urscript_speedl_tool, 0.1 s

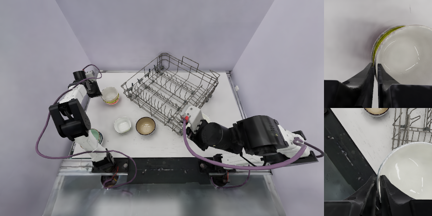R 107 500 175, -57 69 46, 57 -8 82, 4. L -422 745 553, -2 79 61, 96 -16 24, 3. Camera 853, 0 86 51, 100 0 0

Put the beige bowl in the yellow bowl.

speedl(in_tool([0.000, 0.000, 0.000, 0.00, 0.00, 0.00]), a=5) # right
rq_move(255) # right
speedl(in_tool([0.005, 0.000, 0.007, -0.04, 0.01, 0.04]), a=5) # left
rq_move(255) # left
